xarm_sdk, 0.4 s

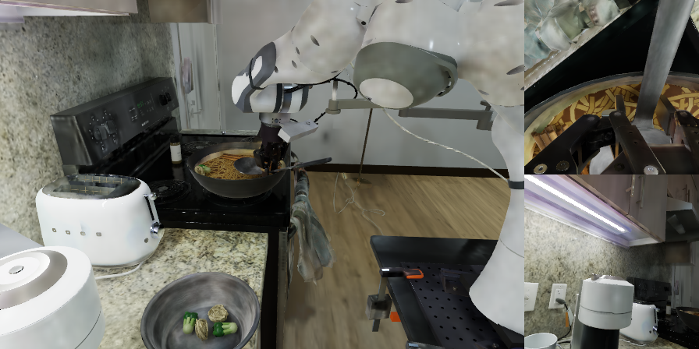R 482 -417 89, 7 -6 -100, 63 78 0, 36. Camera 462 489 491, 4 -91 -41, -100 -5 0
arm.set_servo_cartesian([482.4, -417.4, 88.8, -179.7, 5.4, 140.8])
arm.set_gripper_position(343)

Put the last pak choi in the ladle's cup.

arm.set_servo_cartesian([510.0, -423.3, 137.4, -180.8, 6.8, 143.4])
